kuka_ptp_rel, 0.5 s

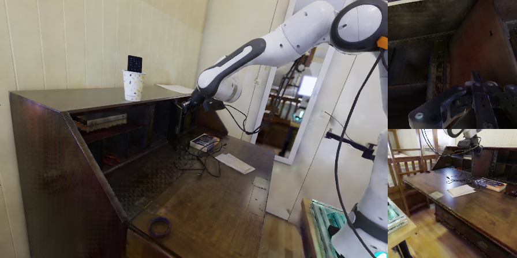R joints -5 24 -12 -110 25 171 -20, 725 -247 187, 57 -18 -80, 29 96 0, 0. Camera 366 587 421, 31 -90 -32, -91 -38 17

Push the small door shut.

PTP_REL {A1 -2.66, A2 5.57, A3 7.57, A4 5.21, A5 2.48, A6 5.48, A7 -4.12}
